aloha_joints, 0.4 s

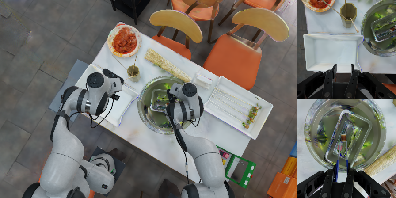R joints 10 38 24 -88 -21 123 -95, 616 66 137, 4 -3 -100, 68 73 0, 34. L joints 6 -21 14 -140 6 119 15, 400 431 279, -1 0 -100, 0 -100 0, 45. Camera 352 144 1475, 12 8 -99, 52 -85 0
[0.100, -0.364, 0.237, -2.442, 0.111, 2.069, 0.265, 0.51, 0.183, 0.667, 0.425, -1.540, -0.372, 2.140, -1.662, 0.39]

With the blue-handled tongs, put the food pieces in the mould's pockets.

[0.100, -0.364, 0.237, -2.442, 0.111, 2.069, 0.265, 0.51, 0.176, 0.661, 0.430, -1.551, -0.373, 2.151, -1.661, 0.36]
